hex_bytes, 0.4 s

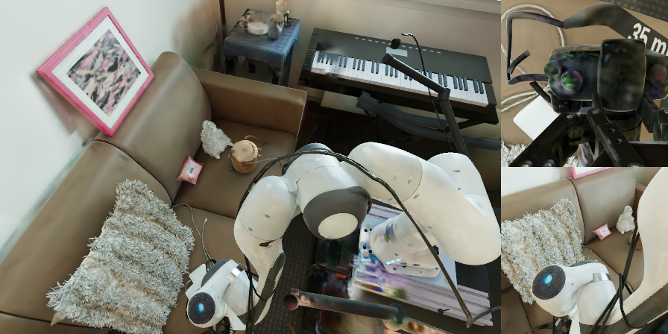R -111 1061 62, 3 100 7, -2 7 -100, 40. Camera 1199, 0 85 52, 100 0 0

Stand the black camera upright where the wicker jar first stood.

7F38027F2800800800FE7
